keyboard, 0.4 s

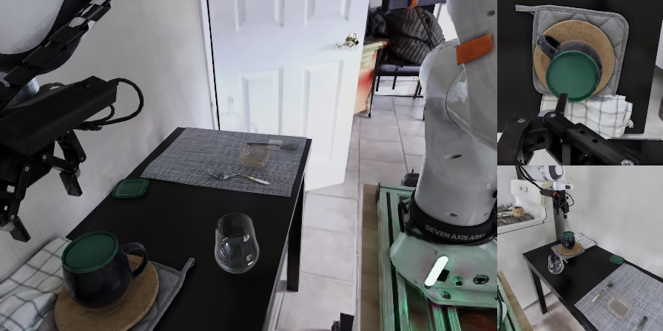R -282 289 342, -1 100 1, -30 1 -95, 89. Camera 542, -3 54 84, 100 5 0

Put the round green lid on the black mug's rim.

> x1
